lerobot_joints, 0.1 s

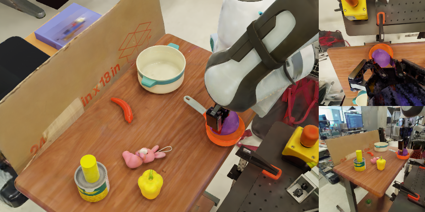R joints -1 11 -15 -148 6 158 -21, 425 -125 41, -1 0 -100, -1 100 0, 53. Camera 218 385 743, 39 -50 -77, -79 -61 0
{"j1.pos": -0.7, "j2.pos": 10.6, "j3.pos": -14.5, "j4.pos": -148.0, "j5.pos": 6.0, "j6.pos": 158.3, "j7.pos": -21.1, "grip.pos": 60}

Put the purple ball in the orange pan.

{"j1.pos": -0.7, "j2.pos": 10.5, "j3.pos": -14.5, "j4.pos": -148.0, "j5.pos": 6.0, "j6.pos": 158.3, "j7.pos": -21.1, "grip.pos": 100}
